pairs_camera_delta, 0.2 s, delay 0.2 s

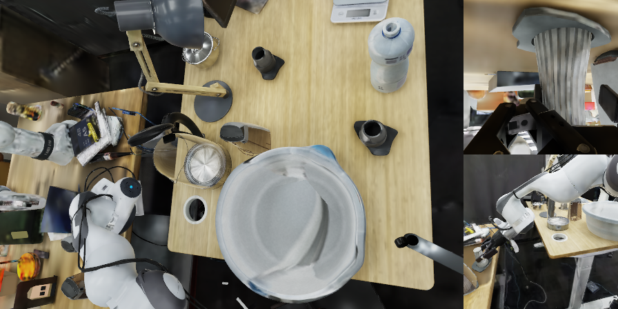R -506 223 1204, -57 35 74, 19 93 -30, 64. Camera 869, -43 -18 -88

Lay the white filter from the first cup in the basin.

position x=+0 y=-11 z=+7 rotation rx=+0.8 ry=-0.6 rz=+1.3 grip=-38
